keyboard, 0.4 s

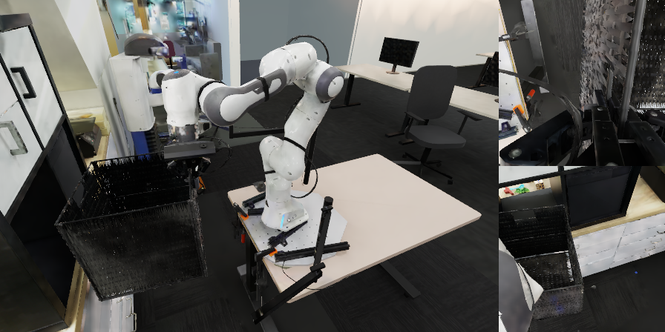R -185 490 677, 0 100 -1, -97 -1 -24, 7. Camera 791, 0 53 85, 100 0 0

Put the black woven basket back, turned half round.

> d2 f43 w9 k1 j5 x7
